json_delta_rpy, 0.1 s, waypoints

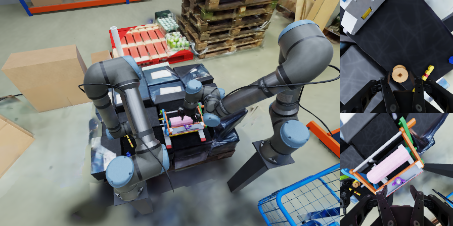R 312 6 259, 2 0 -100, -60 -80 -1, 70. L 436 344 22, 0 -1 -100, -75 66 0, 62. Camera -264 245 1146, 59 -12 -79, -22 -98 -1

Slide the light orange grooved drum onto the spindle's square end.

{"right": {"position": {"x": -0.4, "y": -0.5, "z": 0.3}, "rotation": {"roll": -0.1, "pitch": 0.1, "yaw": 0.8}}, "left": {"position": {"x": -0.6, "y": -0.1, "z": -6.4}, "rotation": {"roll": 0.3, "pitch": 0.0, "yaw": 0.5}}}
